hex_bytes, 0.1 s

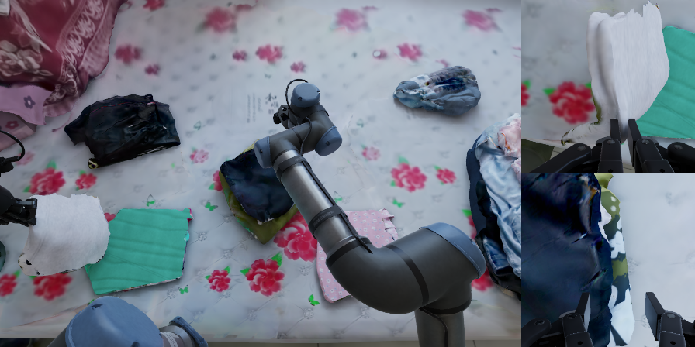R 120 924 573, 0 100 0, 84 0 55, 51. L -599 759 272, 0 100 0, 96 0 26, 9. Camera 1062, 0 88 48, 100 0 0

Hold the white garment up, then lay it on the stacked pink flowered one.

7FE7FE80C8008008006DD800800800800800800FFE
